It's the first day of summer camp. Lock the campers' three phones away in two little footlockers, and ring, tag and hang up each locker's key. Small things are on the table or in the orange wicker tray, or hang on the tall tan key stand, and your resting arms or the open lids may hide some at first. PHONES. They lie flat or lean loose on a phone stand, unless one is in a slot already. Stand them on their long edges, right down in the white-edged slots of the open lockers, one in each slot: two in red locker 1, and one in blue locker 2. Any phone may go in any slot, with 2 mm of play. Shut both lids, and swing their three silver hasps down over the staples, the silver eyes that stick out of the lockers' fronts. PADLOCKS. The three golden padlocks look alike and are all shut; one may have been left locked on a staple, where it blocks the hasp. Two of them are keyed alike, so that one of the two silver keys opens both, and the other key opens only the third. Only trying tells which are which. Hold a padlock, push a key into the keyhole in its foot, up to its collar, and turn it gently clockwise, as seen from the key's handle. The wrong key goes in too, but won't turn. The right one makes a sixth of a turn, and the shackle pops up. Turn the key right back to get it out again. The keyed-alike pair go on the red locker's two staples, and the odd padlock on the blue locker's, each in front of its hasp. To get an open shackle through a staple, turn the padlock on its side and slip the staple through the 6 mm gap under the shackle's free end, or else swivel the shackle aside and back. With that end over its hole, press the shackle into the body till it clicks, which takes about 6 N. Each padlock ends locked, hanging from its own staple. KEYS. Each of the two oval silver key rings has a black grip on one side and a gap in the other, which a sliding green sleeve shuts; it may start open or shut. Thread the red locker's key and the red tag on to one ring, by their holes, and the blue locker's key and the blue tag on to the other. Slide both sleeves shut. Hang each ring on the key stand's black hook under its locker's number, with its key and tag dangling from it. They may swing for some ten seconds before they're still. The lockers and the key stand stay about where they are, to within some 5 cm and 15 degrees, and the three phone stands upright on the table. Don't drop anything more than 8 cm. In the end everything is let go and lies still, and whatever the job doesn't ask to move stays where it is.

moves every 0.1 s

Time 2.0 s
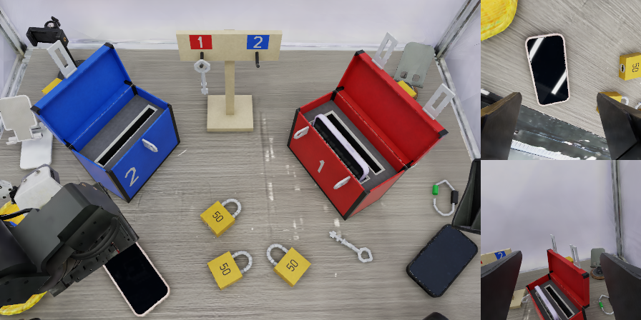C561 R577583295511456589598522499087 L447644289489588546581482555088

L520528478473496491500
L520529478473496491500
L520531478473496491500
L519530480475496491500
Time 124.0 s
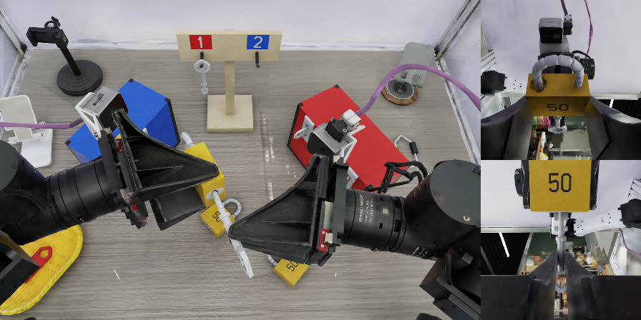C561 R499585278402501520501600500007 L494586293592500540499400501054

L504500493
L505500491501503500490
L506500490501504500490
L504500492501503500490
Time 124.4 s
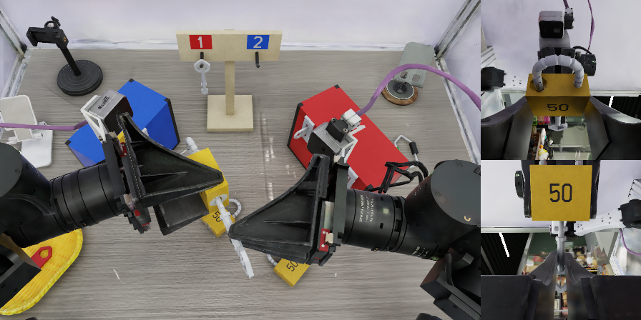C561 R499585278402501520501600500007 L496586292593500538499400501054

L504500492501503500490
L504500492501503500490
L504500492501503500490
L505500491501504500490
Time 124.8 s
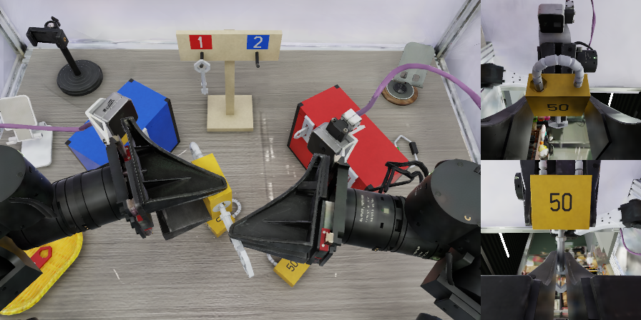C561 R499585278402502520501600499007 L497586290594500535499400501054

L505500490501504500490
L505500491501503500490
L504500492501503500490
L504500492501504500490
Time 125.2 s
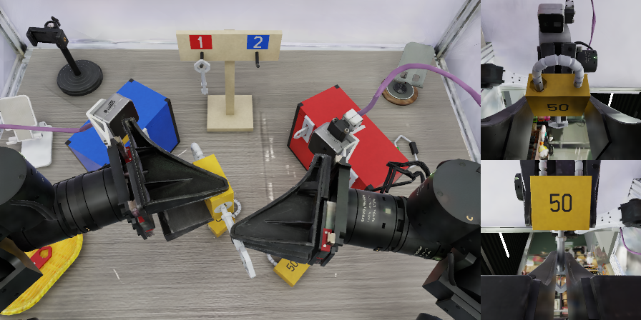C561 R500585278402502520501600499007 L497586290593500536499400501054

L503500492501504500490
L503500492501504500490
L503500492501504500490
L503500492501504500490
L503500492501504500490
R501500500 L503500492501504500490
R503500498501498501493 L503500492501504500490
R505499496501497501493 L503500492501504500490
R506499494501496501493 L503500493501503500490
R505499494501496501493 L502501494
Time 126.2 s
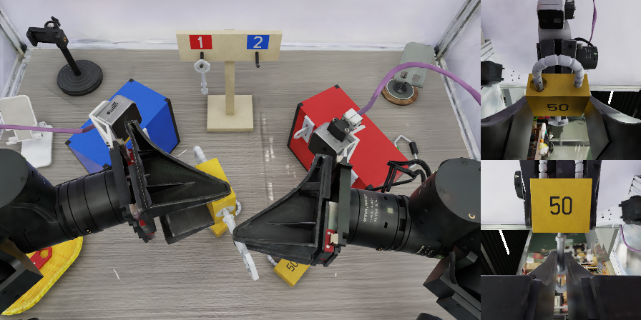C561 R500585278402501517501600499007 L498585288594500533499400501054

R504500495 L501501496
R503500496
R503500498 L499501503
R503500498 L499501503
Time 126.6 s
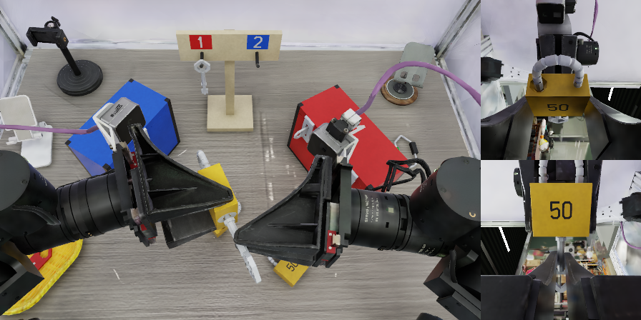C561 R501585277401501516501600499007 L498585287595500532499400501054

R503500499 L499501502
R502500499
R502500499
L499502501
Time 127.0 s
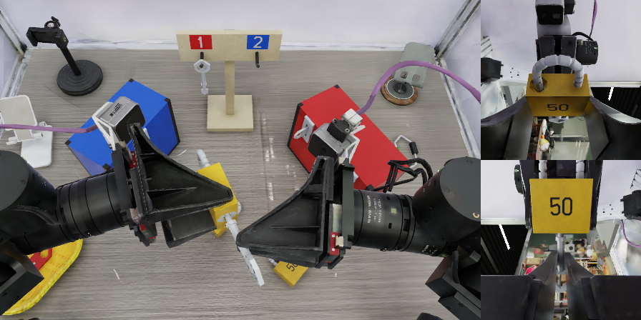C561 R501584276401501514501600500007 L498585287595499532499400500054

L499502501
L500502501
R500501502 L500502501
R500501502 L499502501
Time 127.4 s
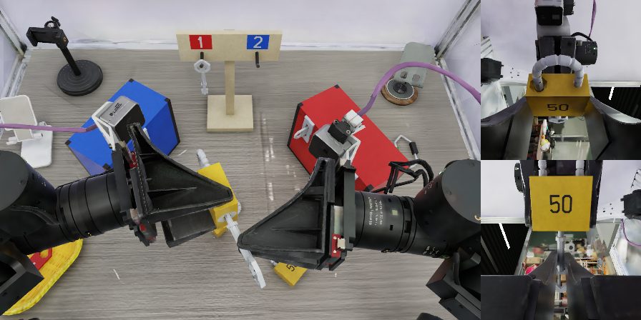C561 R501584276401500514500600500007 L498585287595499532499400500054

R500501502 L500502501
R500501502 L500502501
R500501502 L500502501
L500502501
L500502500
L500502500
L500502500
hold
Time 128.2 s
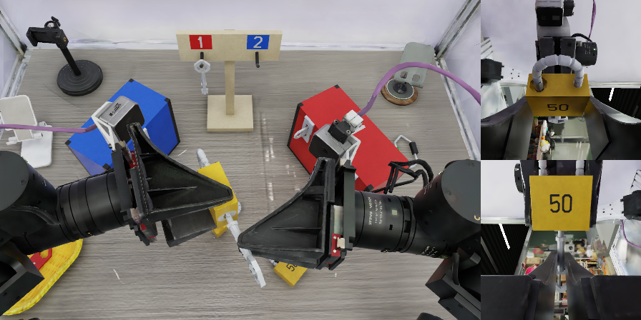C561 R501585276401500514500600500007 L498585287595499532499400500054

hold
L501501498499501500490
L502501496499502500490
L503501494499503500490
L503501492499504500490
L504501492499504500490
L504501490499504500490
L504501490499504500490
L503501491499504500490
L502501494499503500490
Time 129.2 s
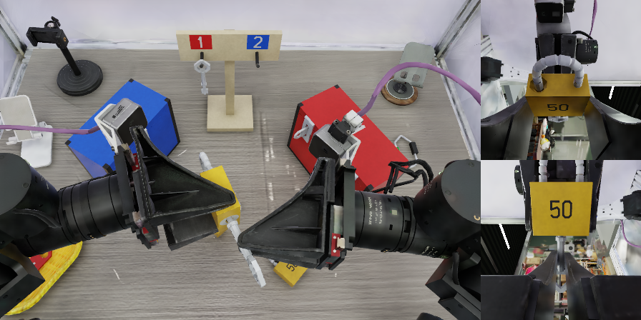C561 R501585276401500514500600500007 L499585286595499531499400500054

L502501494499503500490
L502501494499503500490
L502501494499503500490
L502501495
L502501495
L501501495
L501501495
L501501496
L501500496
L501500496
L501500496
L501500496
L501500496
L501500496
L501500496
L500500500500500500490
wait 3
R500499498500503500493
R500499495500504499493
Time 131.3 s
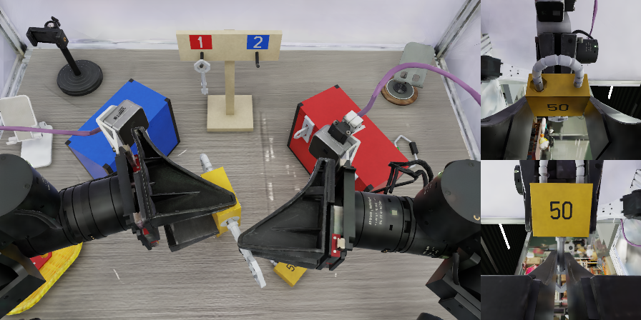C561 R502585276401501514501600500007 L499585286595499531499400501054

R500499495500505499493
R501499496500507499493
R502499495500507499493 L499500503
R502500496500506499493 L499500504
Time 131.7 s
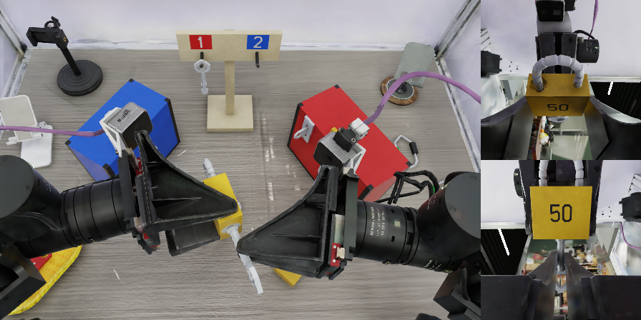C561 R501585275402502519502600499007 L500585284596499527499400501054

R502500497500504499493 L498500506500497500490
R502500498 L498500508500496500490
R502500497 L498500508500496500490
R502499496 L498499507500496500490
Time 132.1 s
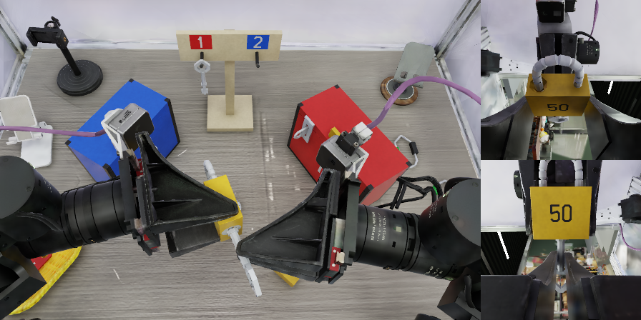C561 R501585274402502521502600499007 L500586284596499527499400501054

R502499496 L499499506500497500490
R502499496 L499499505500497500490
R502499497 L499499505
R502499496 L499498504
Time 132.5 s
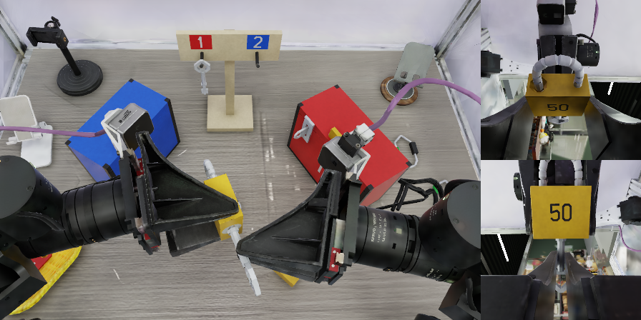C561 R501585275403503523502600499007 L500586284596500528499400501054

R501498496 L499498504
R501498495 L499498502
R502498495 L500498501501499500490
R502498495 L501498499
R502498495 L502498497501500499490
R501498495 L501498498
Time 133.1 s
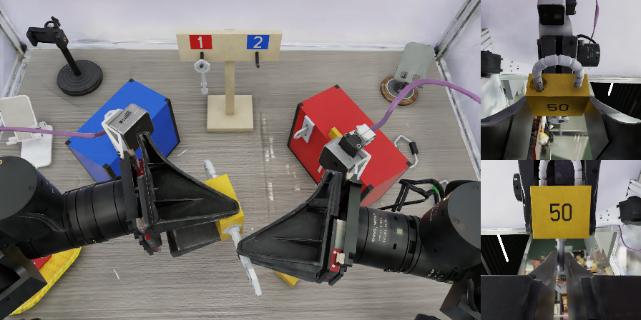C561 R502585274403503523503600499007 L500586284596500528500400502054

R501498496 L500498500
R500497496 L500497500
R500497497 L500496500
R500497497 L500496500
R500497497 L499496500
R500497497 L499496501
R500497497 L499497501
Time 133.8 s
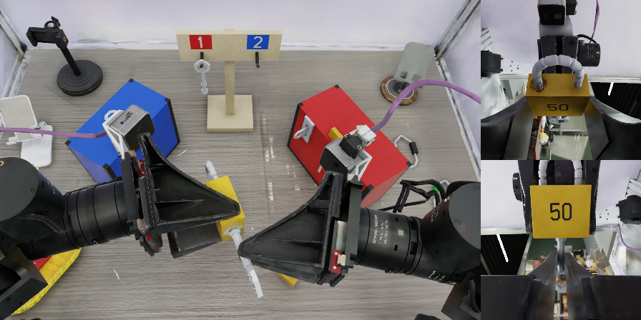C561 R502585274403503523503600498007 L500586284596500528500400502054

R500497498 L499497501
R500498498 L500498500
R499498499
hold
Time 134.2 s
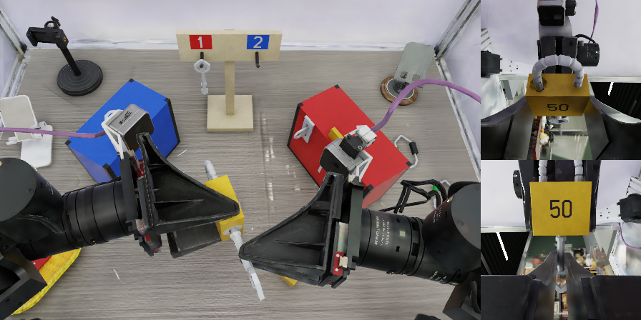C561 R502585273402503522503600499007 L500586284596499528499400501054

hold
hold
hold
hold
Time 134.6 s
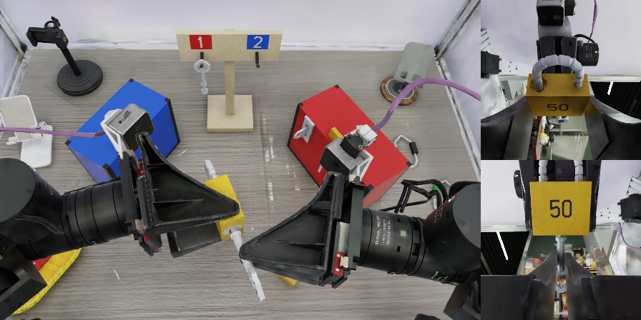C561 R502585273402502522502600500007 L500585284596499528498400501054

hold
L497501505499498501490
L495501510499497501490
L493501513499495501490
L493501515499495501490
L493501514499495501490
L495501510499497501490
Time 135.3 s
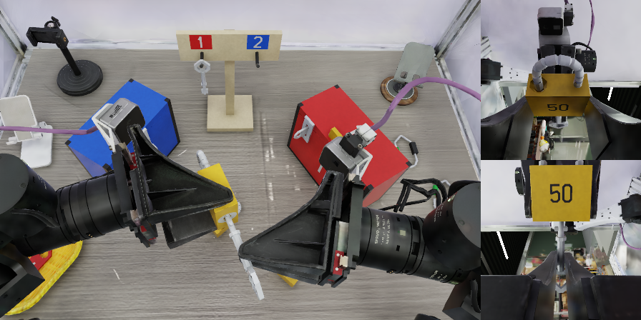C561 R502584273402502522502600500007 L498585287595498532498400500054

L496501509499497501490
L495501509499497501490
L495501511499496501490
L494501512499496501490
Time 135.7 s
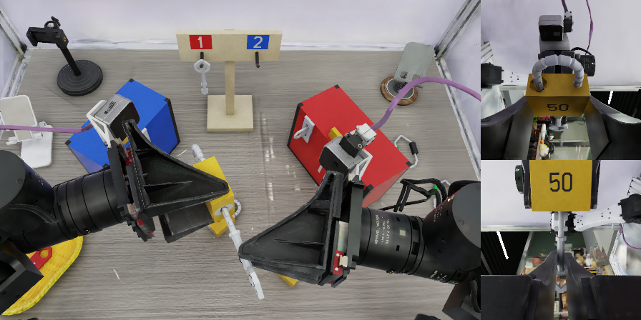C561 R502584273402502522502600500007 L497585289594498535498400500054

L496502508499497501490
L498502506
L499502504
L499501503
L499502503
L499502503
L499501503
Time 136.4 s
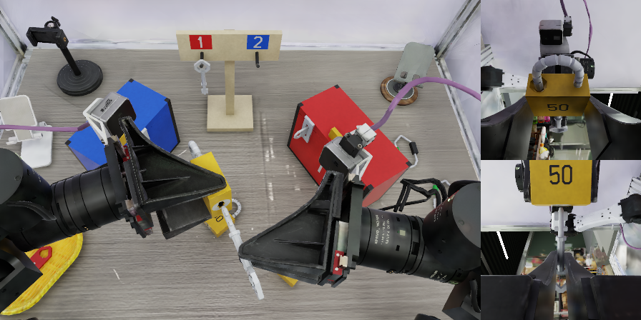C561 R502584273402502522502600500007 L496585290593498536498400500054

L499501502
L500501502
hold
hold
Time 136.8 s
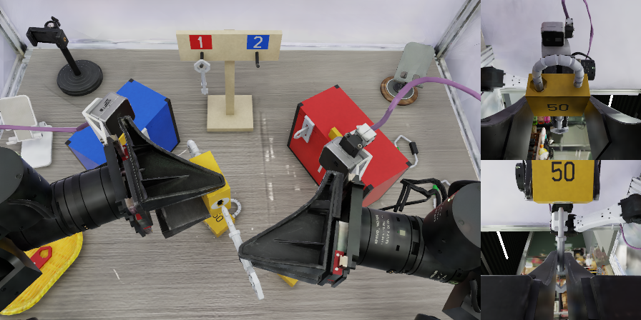C561 R502584273402502522502600500007 L496586291593499537499400501054

hold
hold
hold
L500498500
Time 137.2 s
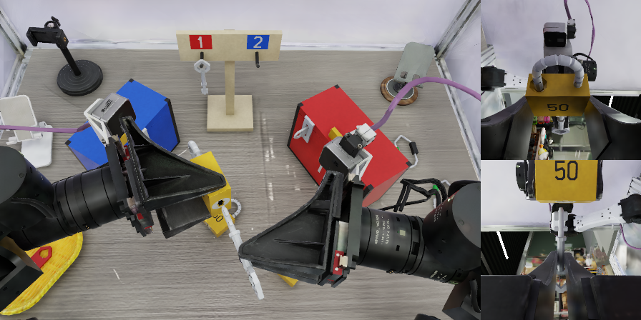C561 R502584273402502522502600500007 L496586291593500537499400502054

L500497499
L500496499
L500497499
L500497499
hold
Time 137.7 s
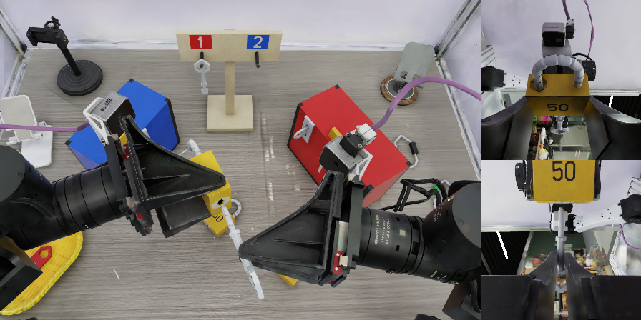C561 R502584274402502522502600500007 L496586291593500537499400501054

hold
hold
R500502500
R500503500
R500503500
R500503500
R500503500
R500503500
R500503500
R500503500
R500503500
R500503500
R500503500
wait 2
